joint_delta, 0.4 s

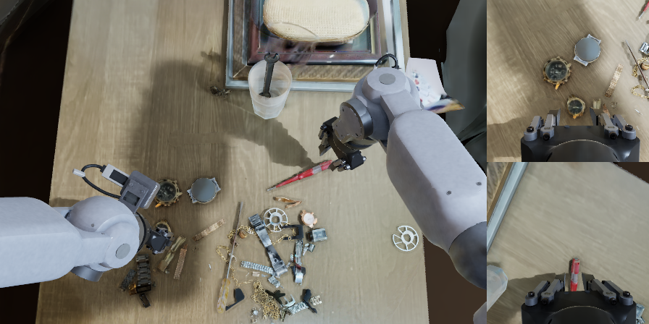R joints -26 68 -18 45 136 -13 56, 516 -223 41, 5 14 -99, -90 -41 -11, 27. L joints 0 -65 96 -77 -104 18 -27, 409 89 41, 22 -14 -97, -57 -82 -1, 46. Camera 151 -45 1163, 31 -2 -95, -7 -100 0

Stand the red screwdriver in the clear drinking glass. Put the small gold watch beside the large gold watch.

R523519519433529478516501 L504500499500500497497499
